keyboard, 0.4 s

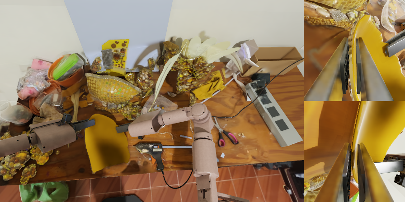R -71 644 180, -83 55 -5, -41 -67 -61, 6. L -188 624 199, 73 49 48, 68 -56 -47, 6. Camera 683, 8 90 44, 100 -9 0

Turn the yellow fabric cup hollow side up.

R> f3 k1 x6 L> d1 f3 s1 k1 e1 x6
